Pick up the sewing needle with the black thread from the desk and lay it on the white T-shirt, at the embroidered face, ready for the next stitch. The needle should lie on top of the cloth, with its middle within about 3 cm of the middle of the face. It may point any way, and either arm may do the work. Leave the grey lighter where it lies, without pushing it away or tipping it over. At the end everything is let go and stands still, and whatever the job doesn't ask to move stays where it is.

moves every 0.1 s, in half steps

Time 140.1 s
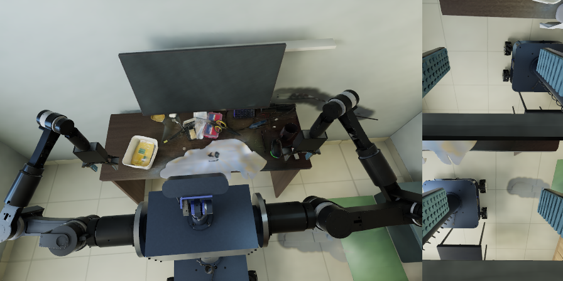C561 R592737358496600499600504504086 L378750353501600498600499507087

L507504517500492500460
L514504535502484500460
L524510558502474500472
L533516574500466502492
L540522591500460502507
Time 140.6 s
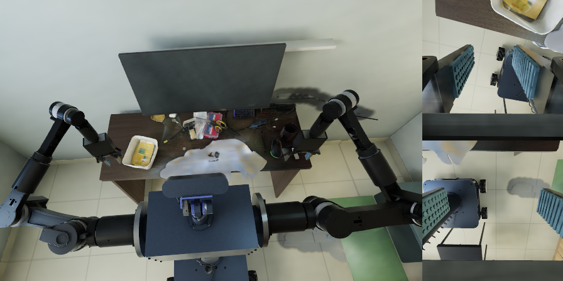C561 R592737358496600499600504505086 L384753366501600497595500532044

L547526601502454502500
L549530604502452502500
L549532604502452500500
L547534601502452500500
L547538601500452502500
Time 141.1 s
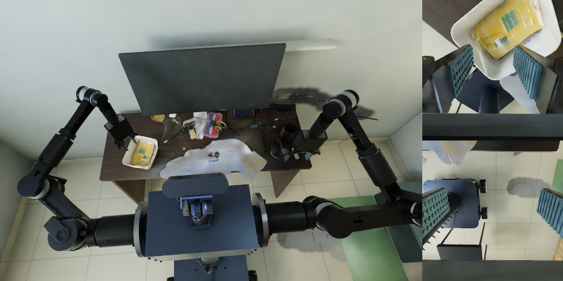C561 R592737358496600499600504505086 L396762393501600499568500573045

L549540602500452502500
L549542600502452502500
L544540587502458502500
L539538577502464500500
L528530558502472500500
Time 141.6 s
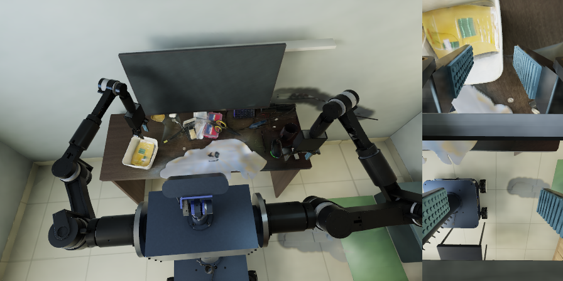C561 R592737358496600499600504505086 L407773416501600499532500595045

L523522544500480502500
L516514529500486502500
L509508519502492500500
L505502510
L500496506
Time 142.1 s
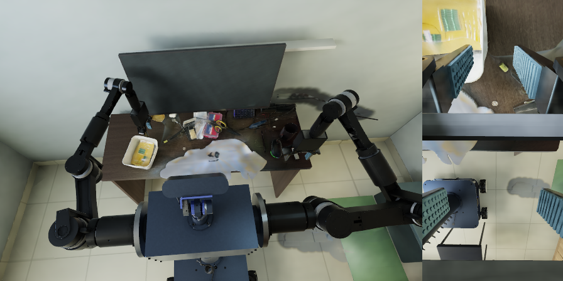C561 R592737358496600499600504505086 L409776422501600499523501597045

L500496504
L500498504
L500496502
L500496502
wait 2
L492506493500500500476
L485512485500502500476
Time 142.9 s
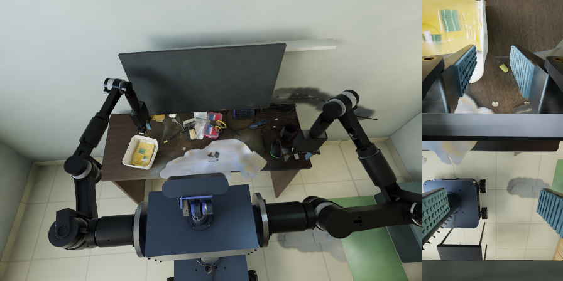C561 R592737358496600499600504505086 L409777421500600500524500597028

L483522485500504500484
L485534487
L493534491500504500500
L496528498
L498518500
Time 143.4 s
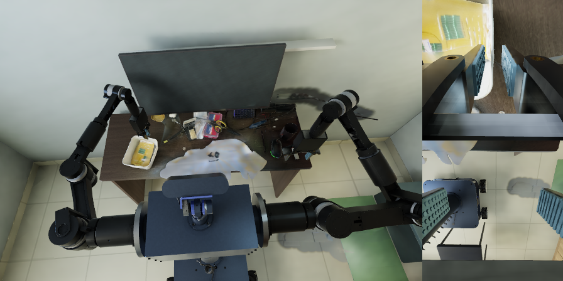C561 R592737358496600499600504505086 L406784419500600500526500597019

L500510500
L500506500
L500506498
hold
hold
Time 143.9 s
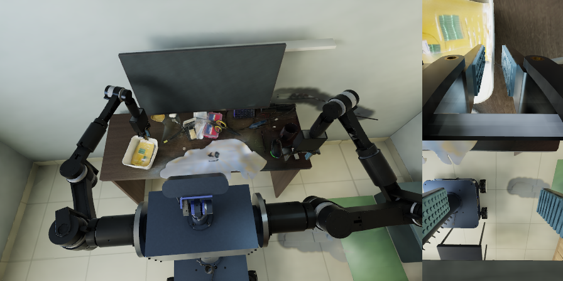C561 R592737358496600499600504505086 L406786419500600499526500596019

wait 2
L500504500
L500508500
L500508500
L500508500
L500504500500500500495
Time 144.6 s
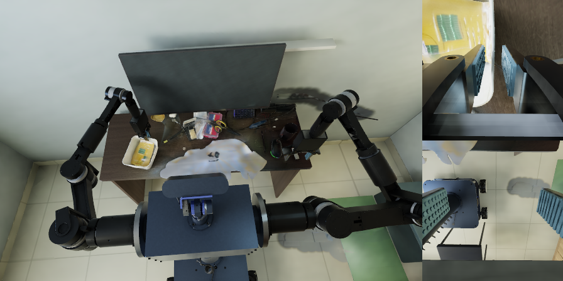C561 R592737358496600499600504505086 L406788418500600500526500596019

L500500500500500500495
L500500500500500500495
L500500500500500500494
L500500500500500500495
L500500500500500500495
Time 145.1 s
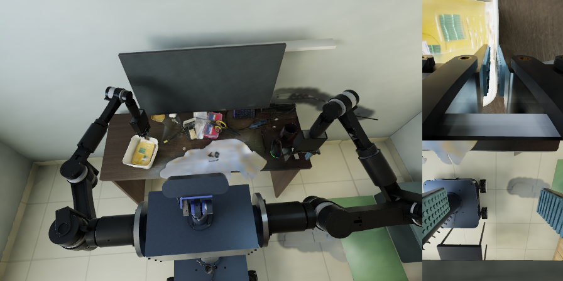C561 R592737358496600499600504505086 L406788418500600499526500596007

L500500500500500500495
L500500500500500500495
L500500500500502500495
L500500500500502500495
L500500500500500500495
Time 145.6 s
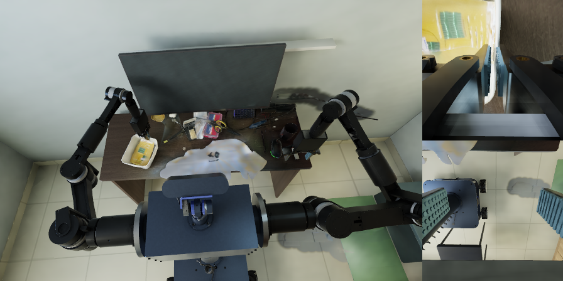C561 R592737358496600499600504505086 L406788418500600499527500596006

L500498500500500500507
L500496500
L500496500
L500494500
L500496500
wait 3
L500498498
L500494498500498500500
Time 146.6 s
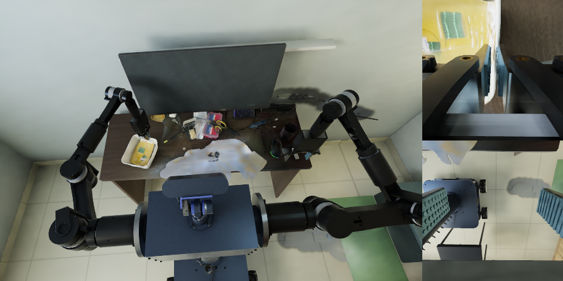C561 R592737358496600499600504505086 L406787418500600499527501596006

L496496494500494500500
L497498492500494500500
L495498490500494500500
L493500487
L493500487
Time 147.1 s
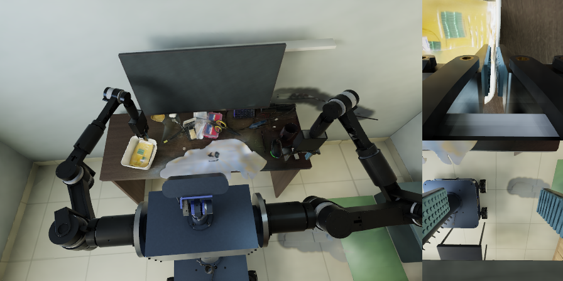C561 R592737358496600499600504505086 L405786416500600499523500597006

L495500490
L495500492
L496500494
hold
hold
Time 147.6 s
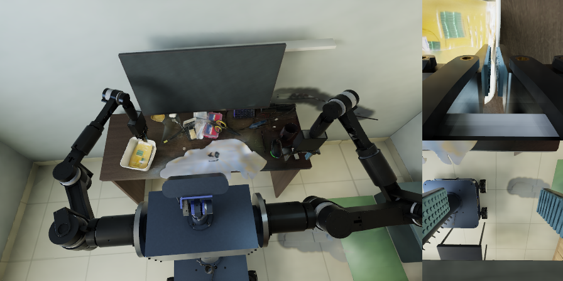C561 R592737358496600499600504505086 L404786414500600500523500597006

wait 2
L498502496500496500500
L498502494
L498502496
L498504498
L498506500
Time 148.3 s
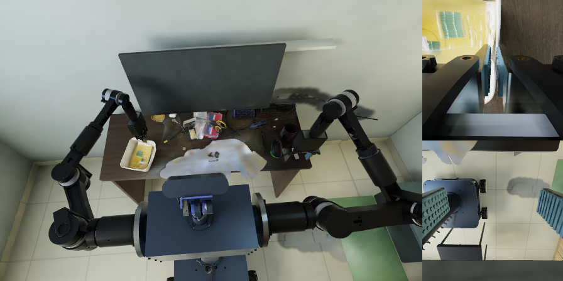C561 R592737358496600499600504505086 L404787413500600500521500598006

L500504500
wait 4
L500502500500500500490
L500504500
L500504502
L500504502
L500502500500500500516
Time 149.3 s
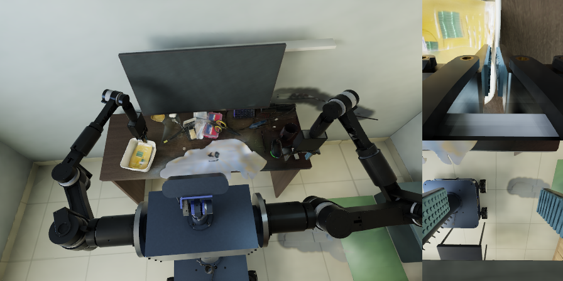C561 R592737358496600499600504505086 L404787414500600500521500598006

L500500500500500500516
L500502500500500500514
L500502500500500500505
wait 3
L500494500
L500488500
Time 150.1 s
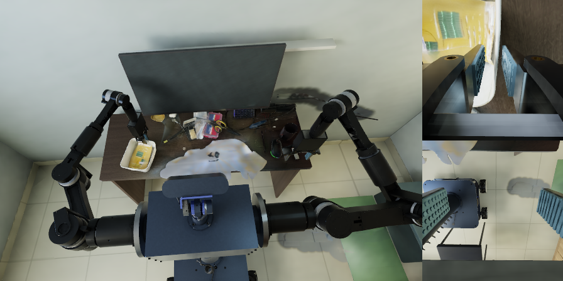C561 R592737358496600499600504505086 L404788413500600499521500598019

L500476500
L500466500
L500478500
L500494500
hold
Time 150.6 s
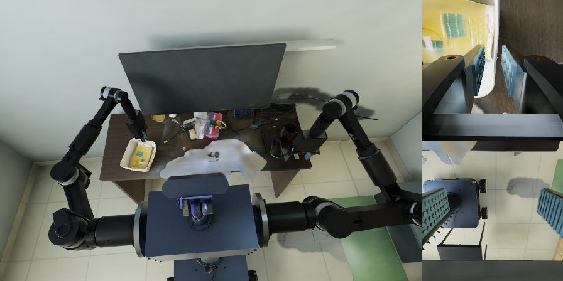C561 R592737358496600499600504505086 L403783414500600500521500598019

hold
L503486508500520500495
L509472517500540500495
L518478527500550500495
L524486536500556500500
L524510530500556500500
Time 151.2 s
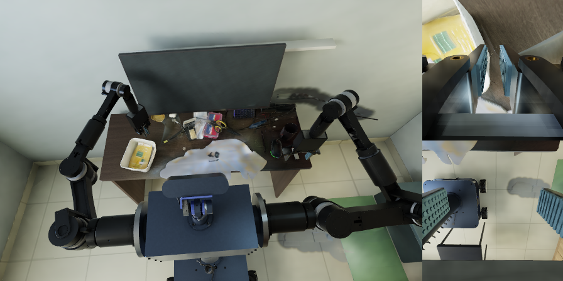C561 R592737358496600499600504505086 L407779420500600499561500579014

L520530523500556500500
L515540513500556500500
L510546505500556500500
L504548500500556500500
L502548498500556500500
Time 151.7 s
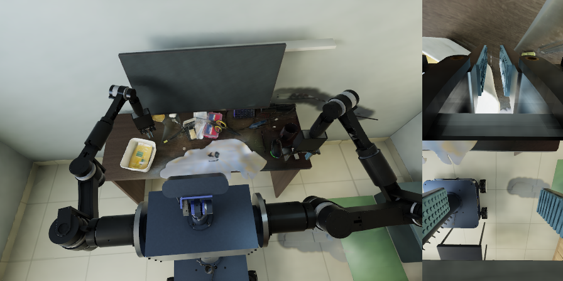C561 R592737358496600499600504505086 L410790422500600499594500534014

L502542498500548500500
L502536498500540500500
L500526498500532500500
L500520500500522500500
L500510500500510500500
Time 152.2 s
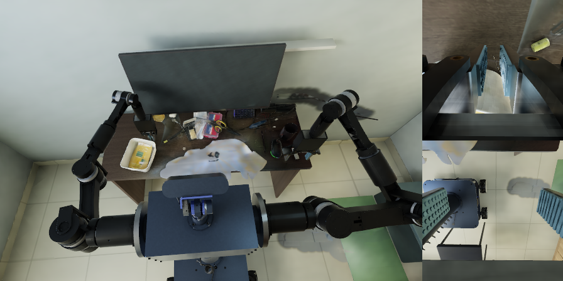C561 R592737358496600499600504505086 L410797422501600499600499504014

hold
hold
hold
L502510494
L505520488
L503532490
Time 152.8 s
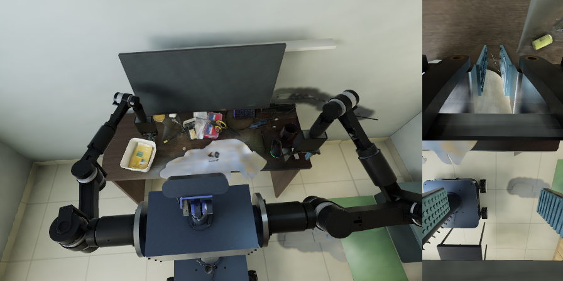C561 R592737358496600499600504505086 L411800421501600499600499503014

L500538496
L500532498
L500526498
L500518500
L500512500
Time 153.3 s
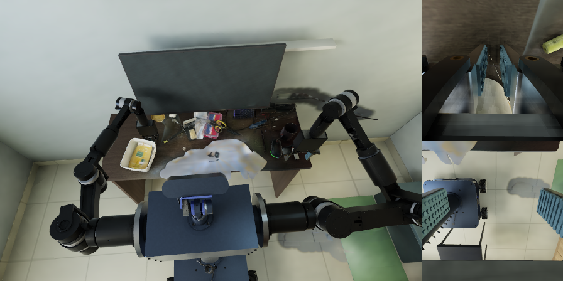C561 R592737358496600499600504505086 L411807420501600499600499504014

L500508500
L500506500
L500504500
L500504500
hold
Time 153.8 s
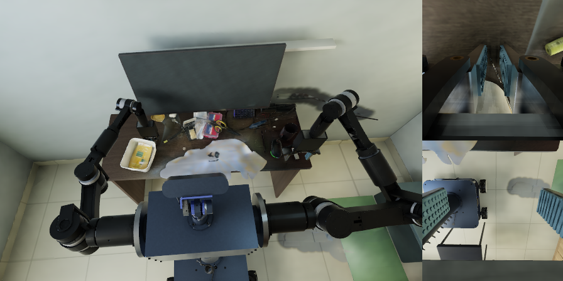C561 R592737358496600499600504505086 L411809420500600499600500504014

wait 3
L504500500
L508500501
L510500501
L512500501
L510500503
L510500503
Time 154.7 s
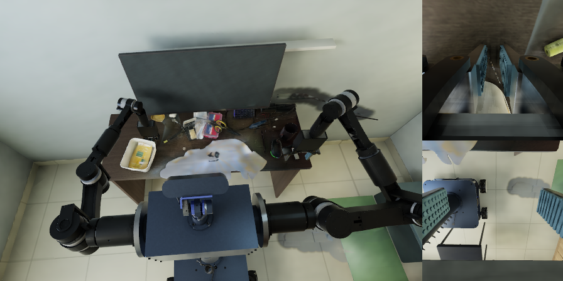C561 R592737358496600499600504505086 L412809420500600499600500504014

L512500503
L500500500500500500500
L500500500
L506502500
hold
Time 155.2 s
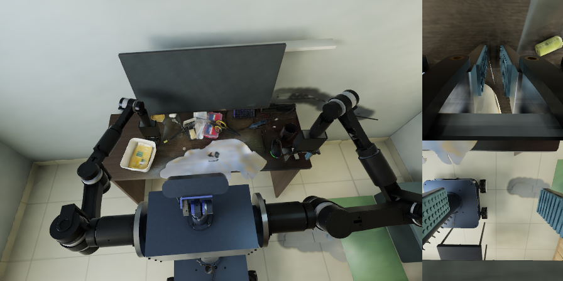C561 R592737358496600499600504505086 L413809421500600499600500504014

hold
hold
L498500500500502498492
L498500500502502498492
hold
L502502500500502500505
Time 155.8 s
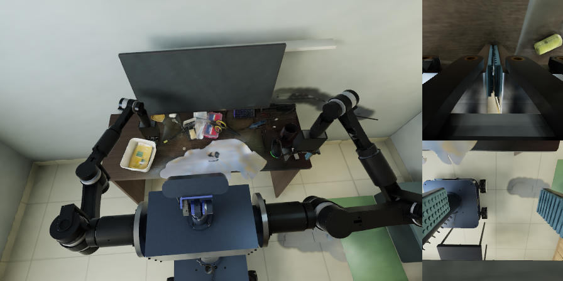C561 R592737358496600499600504505086 L413809420500600500600500503002

hold
hold
L500498500
L498496500
L504496504
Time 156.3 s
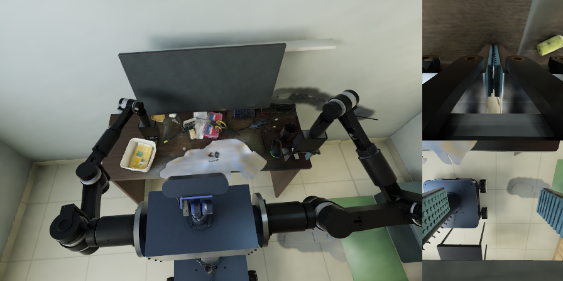C561 R592737358496600499600504505086 L413809420500600500600500503002

L510496507500498500500
L513498509500496500500
L517500511500496500500
L517500511
L516500507500498500500
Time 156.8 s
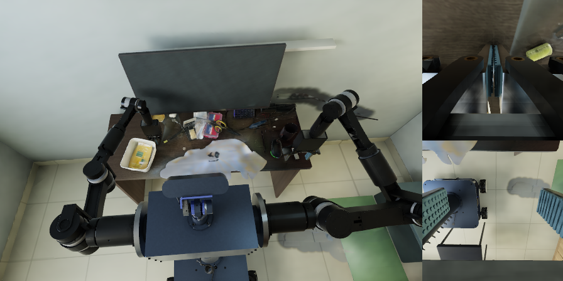C561 R592737358496600499600504505086 L416809422500600499600500506002

L512500505
L508500503
hold
hold
hold
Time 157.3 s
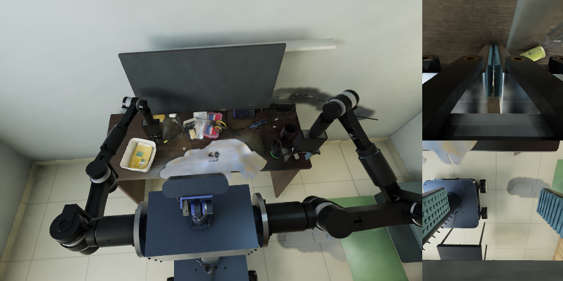C561 R592737358496600499600504505086 L417809423500600499600500507002

hold
L500500500500500500513
L502500500500498500513
L500500500500500500509
hold
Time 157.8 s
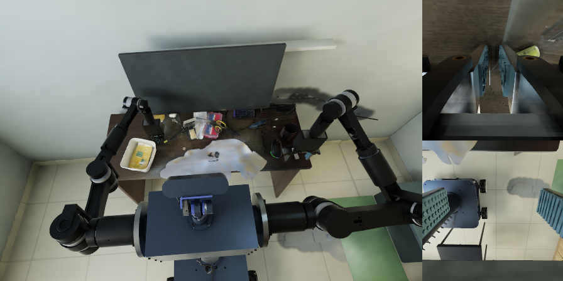C561 R592737358496600499600504505086 L418809423501600499600499506012

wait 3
L500496500
L500492498
L501492488
L503494482500504500500
L499500482500506500500
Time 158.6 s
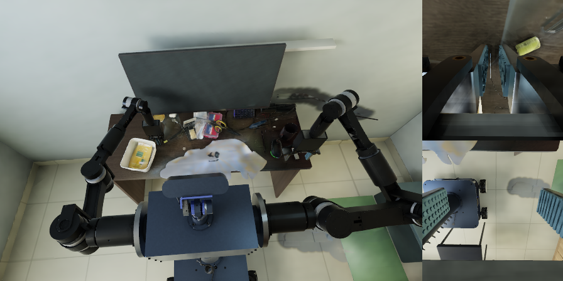C561 R592737358496600499600504505086 L418807420500600499600500505012

L499502484500506500500
L499504490
L500506496
L500508498
L500506500
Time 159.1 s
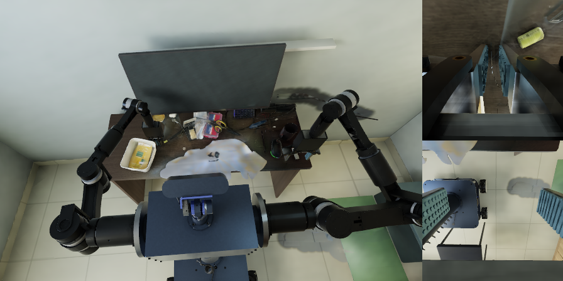C561 R592737358496600499600504505086 L418808419500600499600500503012

L500504500
hold
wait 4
L502502500
hold
L500502500500500500494
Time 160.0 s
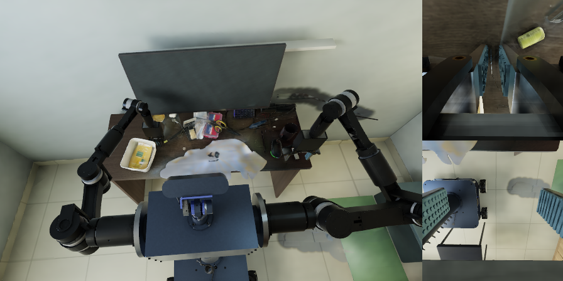C561 R592737358496600499600504505086 L418809419500600499600500503011

L500502500500500500494
hold
L500502500
hold
hold
L502494500
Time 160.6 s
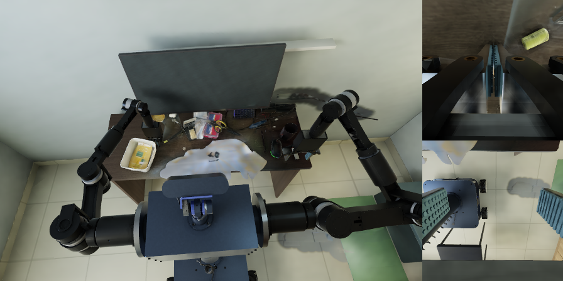C561 R592737358496600499600504505086 L417809419500600499600500503002

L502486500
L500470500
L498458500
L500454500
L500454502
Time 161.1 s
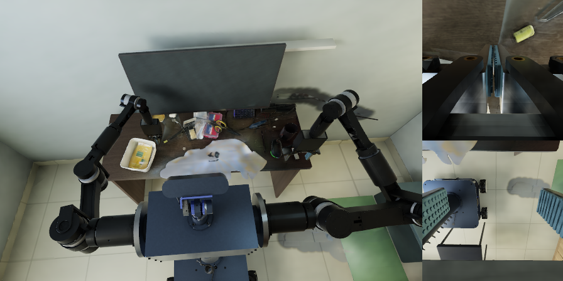C561 R592737358496600499600504505086 L418800419500600499600500502002

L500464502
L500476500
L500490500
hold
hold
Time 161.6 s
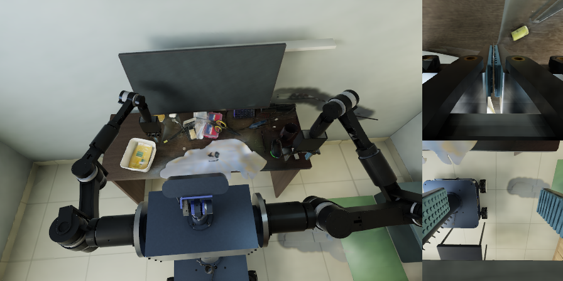C561 R592737358496600499600504505086 L418796419500600499600500502002

hold
L502512500500500500512
L500526500500500500512
L500536500500500500509
L500542498
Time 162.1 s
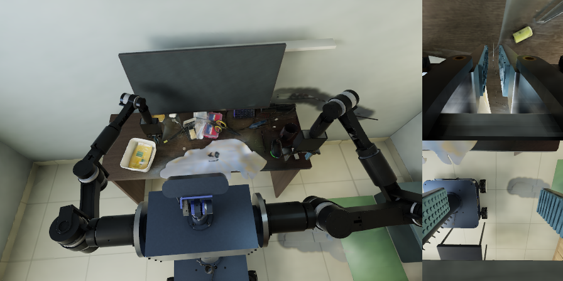C561 R592737358496600499600504505086 L418801419500600499600500503012

L502538500
L500534500
L500524498
L500516500
L502512500
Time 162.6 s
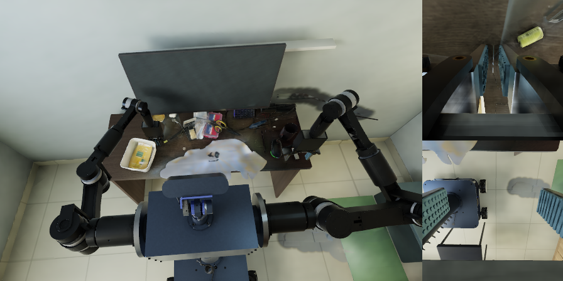C561 R592737358496600499600504505086 L418808419500600499600500503012

L502508500
L500504500
L500504500
L500504500500500500494
L500502500500500500494
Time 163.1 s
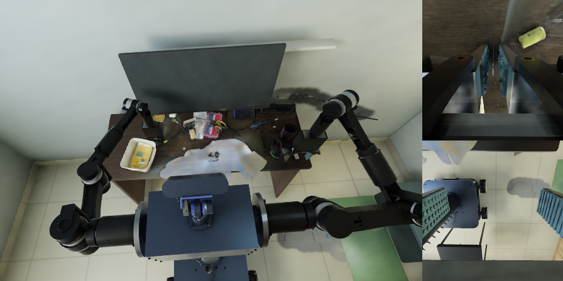C561 R592737358496600499600504505086 L418809419500600499600500503006

hold
L502502500
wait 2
L500492502
L500486500
L500470500
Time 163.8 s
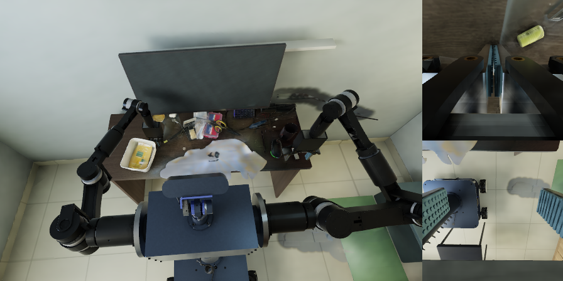C561 R592737358496600499600504505086 L418807419500600499600500503002

L500456500
L498454500
L498454500
L500464502
L500476502
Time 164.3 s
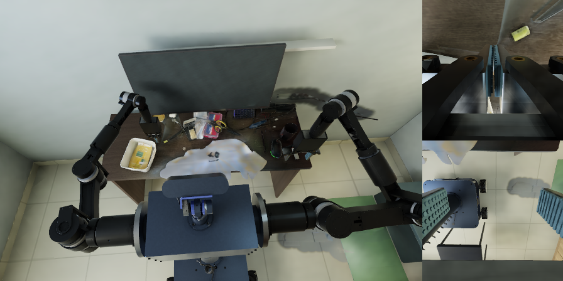C561 R592737358496600499600504505086 L418797419500600499600500503002

L500488500
hold
hold
hold
L516496495502500498500
L535494490
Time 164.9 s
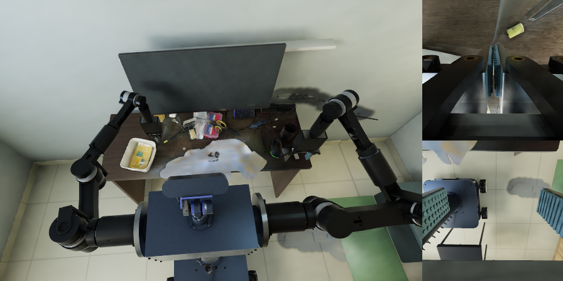C561 R592737358496600499600504505086 L420795418501600500600499503002

L561490484502506498500
L582486479504506496500
L604486475506506494500
L616488472506508496500
L620492470506510496500
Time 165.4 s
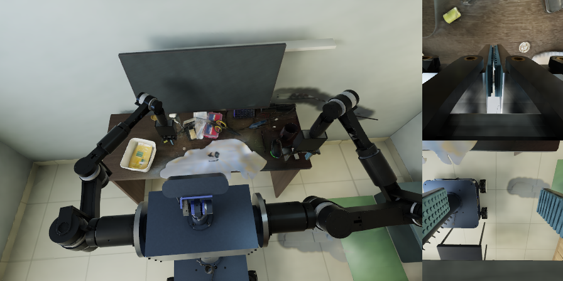C561 R592737358496600499600504505086 L446792411504600504600496498002

L620494468506510494500
L620498468506508494500
L620502468506508496500
L620504468506508496500
L622506468506508494500
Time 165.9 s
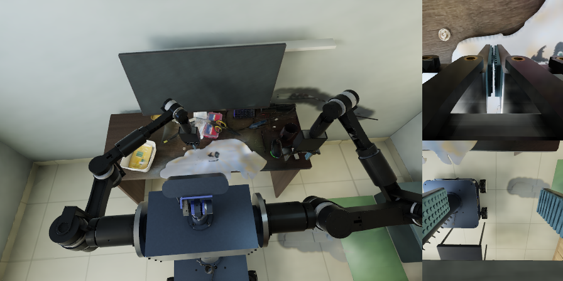C561 R592737358496600499600504505086 L478791404509599510599492490002

L608510471506508496500
L594512474506508496500
L573512481504506496500
L555512484
L535510488502502500500
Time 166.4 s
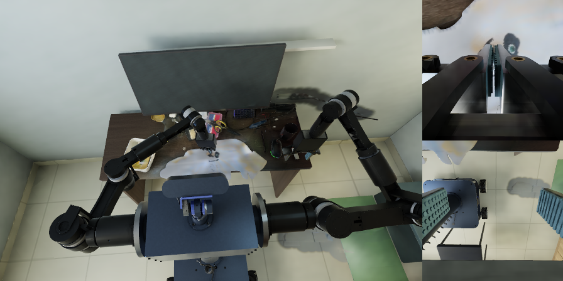C561 R592737358496600499600504505086 L498794398513598514598490485002

L522506494
L510502497
hold
hold
hold
L504510502
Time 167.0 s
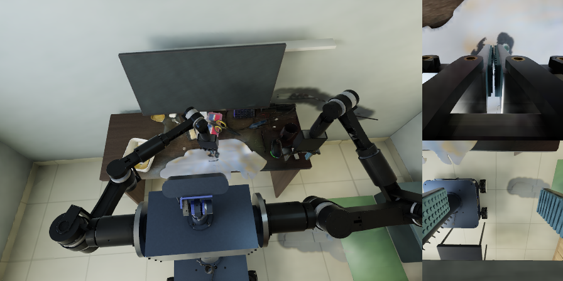C561 R592737358496600499600504505086 L500795398512598514598490485002

L508520503
L508524501
L506528500
L504524498
L502518498
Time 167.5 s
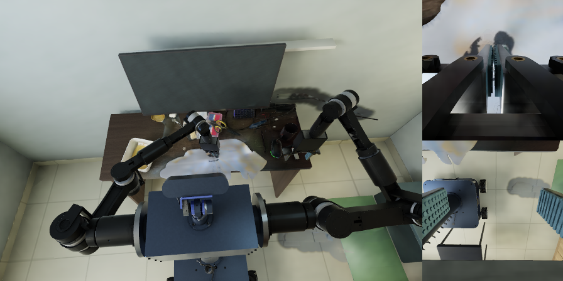C561 R592737358496600499600504505086 L502801398513598514598490485002

L500512500
L500508500
hold
hold
hold
hold
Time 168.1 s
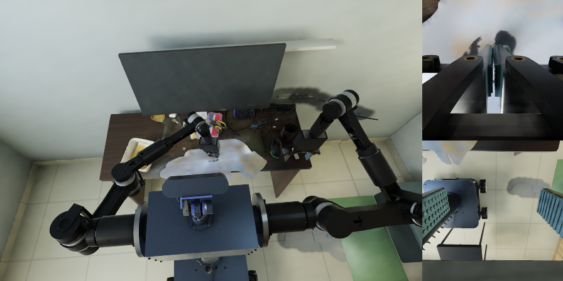C561 R592737358496600499600504505086 L502803398513598514598490485002

L500500500500500498511
L500500500500500498511
L500500500500500500508
hold
hold
